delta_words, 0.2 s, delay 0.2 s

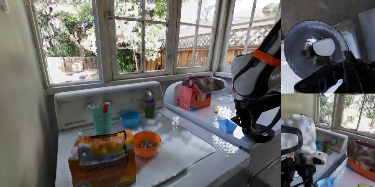R 474 341 538, 25 97 2, -95 25 -16, 3. Camera 396, 0 29 96, 100 1 0

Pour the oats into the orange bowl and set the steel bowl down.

R up 1 away 4 tipaway 0 close 2
